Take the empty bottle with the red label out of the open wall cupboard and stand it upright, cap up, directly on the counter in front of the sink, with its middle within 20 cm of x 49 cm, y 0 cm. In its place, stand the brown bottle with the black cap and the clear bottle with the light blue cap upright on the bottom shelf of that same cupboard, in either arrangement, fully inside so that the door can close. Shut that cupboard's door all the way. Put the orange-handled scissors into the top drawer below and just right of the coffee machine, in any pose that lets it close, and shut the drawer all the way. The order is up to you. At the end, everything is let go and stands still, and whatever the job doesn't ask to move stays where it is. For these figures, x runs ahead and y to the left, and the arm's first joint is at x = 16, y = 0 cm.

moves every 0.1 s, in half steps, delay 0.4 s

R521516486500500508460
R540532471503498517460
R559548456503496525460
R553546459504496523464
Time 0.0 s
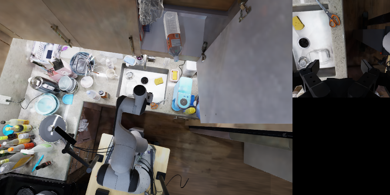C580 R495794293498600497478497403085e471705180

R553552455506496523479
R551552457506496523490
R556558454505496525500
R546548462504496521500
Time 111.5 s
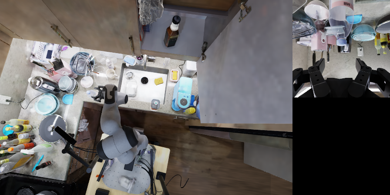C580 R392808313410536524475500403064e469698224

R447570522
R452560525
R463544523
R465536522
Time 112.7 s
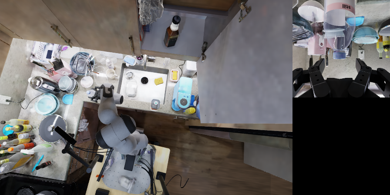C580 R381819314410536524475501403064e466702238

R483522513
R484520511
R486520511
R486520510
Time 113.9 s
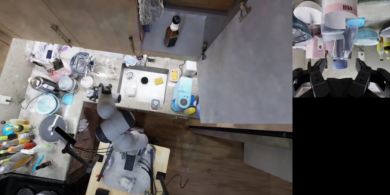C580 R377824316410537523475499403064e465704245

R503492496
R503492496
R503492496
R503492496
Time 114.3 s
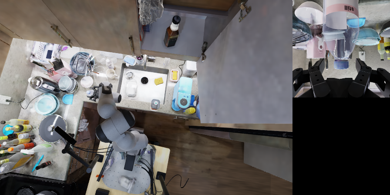C580 R377824317410537523475499403064e465704245

R503494496
R503496494
R503498494
R503502493
R503502493
R503502494
hold
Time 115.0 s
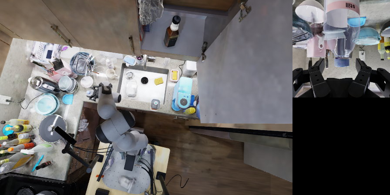C580 R377822317410537523475500403064e465704245

hold
hold
hold
R498498502500500500460
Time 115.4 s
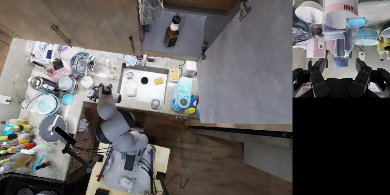C580 R377823316410537523475500403064e465704244

R498498502500500500460
R498498502500500500460
R498500500500500500460
R498500500500500500466
R498500500500500500471
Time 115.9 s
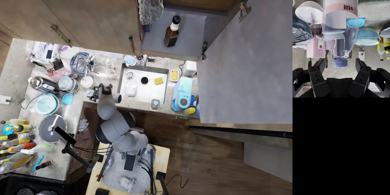C580 R377823316410537523475500403041e465704244

R498500500500500500471
R498500500500500500471
hold
hold
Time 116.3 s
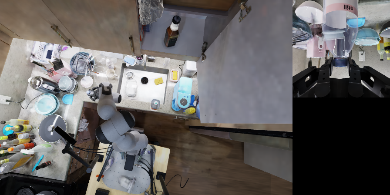C580 R377823316410537523475500403029e465703243

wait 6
R510454502
R520408504
R546370505500502500490
R573350502500504498490
R606354500501508496490
R627366496501510496490
R638380494501510496490
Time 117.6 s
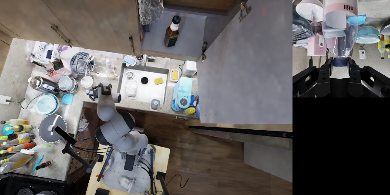C580 R377815318410536523474499403029e466702237

R638388492500510498490
R634394493498510500490
R630394492498510500490
R627394494498510500490
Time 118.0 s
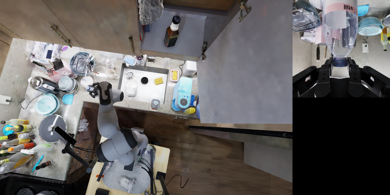C580 R391793320411537529469500405029e470698215

R625394494498510498490
R625394495498510498490
R625396495498510498490
R625398497496510497490
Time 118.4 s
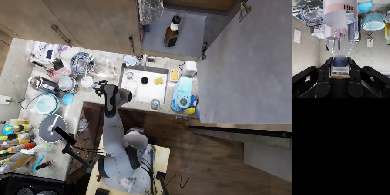C580 R409776321413536534463501407029e473699196

R626396502496510497490
R625392506496510497490
R624392510497510495490
R626392512497512495490
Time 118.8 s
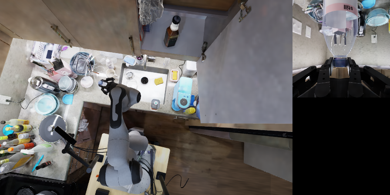C580 R428758321415535540457501409029e474703183

R626394512497512495490
R626396512495514495490
R628398510495514495490
R630398511493516495490
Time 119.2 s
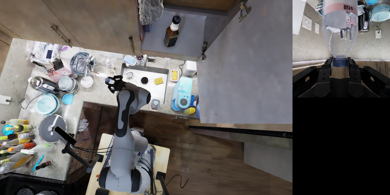C580 R443743322417535544453501412029e473705178

R632400511493518495490
R634402511493520495490
R638406514493522495490
R639410518491524494490
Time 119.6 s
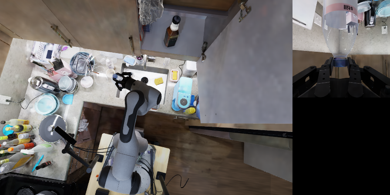C580 R460725323421534551446501416029e473706177

R643412521489526494490
R646414526489530494490
R648416526489532494490
R650416525489536494490
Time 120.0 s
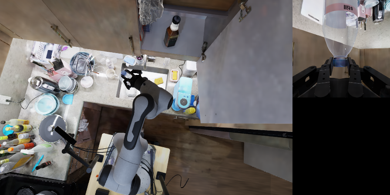C580 R477708322427532560437502422029e472706177

R652418523489538496490
R656416524489542496490
R659416522489546496490
R663416523489550494490
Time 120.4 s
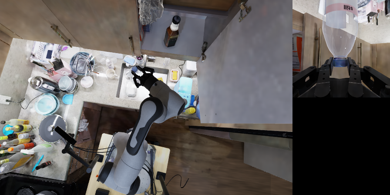C580 R496690322438532572425501434029e472704181

R663416523489552494490
R663416521489552496490
R665416521489554496490
R667414520489554496490
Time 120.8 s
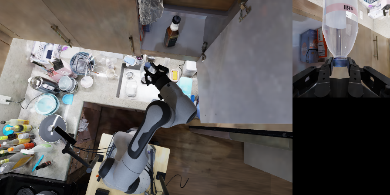C580 R513677321452532581414500449029e472703185

R632444523489540496490
R632442521489540496490
R641438521488544498490
R659424518490550498490
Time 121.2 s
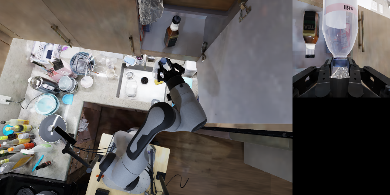C580 R531663321472533590404500471029e473700191

R631442517491540496490
R598468519491528496490
R567494521491516496490
R550508518491512496490
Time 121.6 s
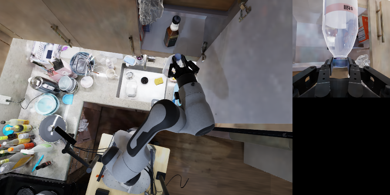C580 R547650321491533594400499491029e476698199

R544512513491510496490
R541510508491510496490
R535508509492508498490
R525504509496504499490
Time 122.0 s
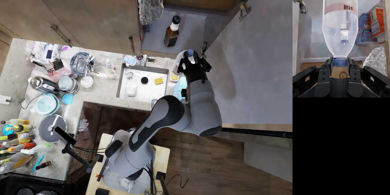C580 R552647322496534594400499496029e479698204

R513504507
hold
R494500497
R493498493
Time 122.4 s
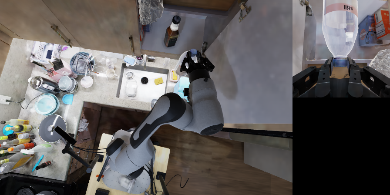C580 R557648323501537593400500501029e480697206

R493498493
R495500495
R494502497
R494502497
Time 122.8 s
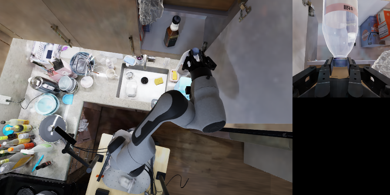C580 R558648324501537593400500500029e481697208

R494502497
R494502497
R494502497
R501506527500502500490
R508510554500506500490
R514514584500508500490
R519512581500508500490
R525512594500510498490
R530508599500512498490
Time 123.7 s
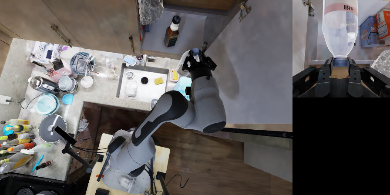C580 R557648325501537593400500501029e482697209

R532502608501512496490
R525496590501510496490
R529496595501510496490
R530496599503510496490
